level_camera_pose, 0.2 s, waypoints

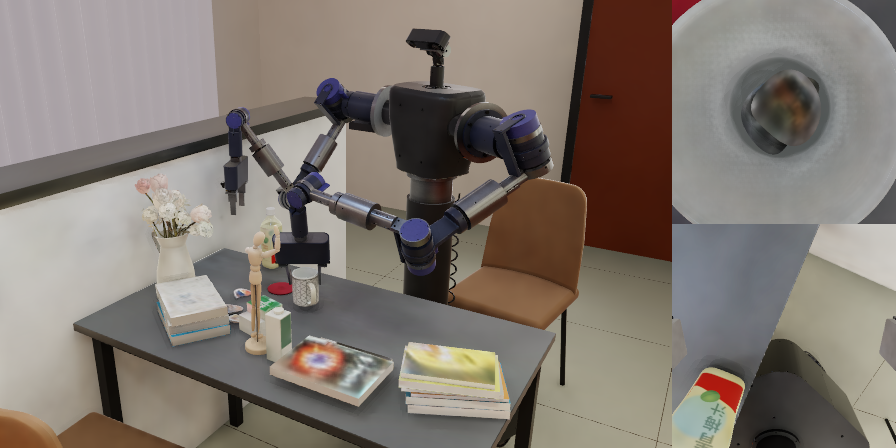R -349 710 2124, -2 100 1, 15 -1 99, 90. L -92 802 1711, 4 94 35, 100 -2 -6, 80. Camera 891, 0 34 94, 100 0 0
R413678781498600501515499599090 L477700678504594535600498494080

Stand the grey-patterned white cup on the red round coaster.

L466697695500594535600497508075
